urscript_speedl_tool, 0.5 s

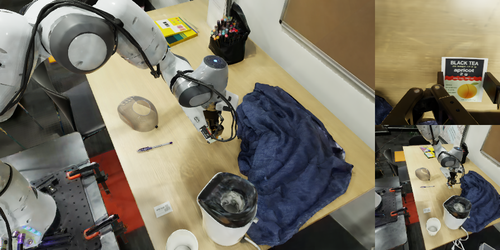R 86 852 656, 1 100 1, -48 -1 88, 55. Camera 904, 0 78 63, 100 0 0

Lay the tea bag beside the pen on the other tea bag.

speedl(in_tool([-0.019, 0.017, 0.026, 0.00, 0.00, 0.02]), a=5)
rq_move(126)
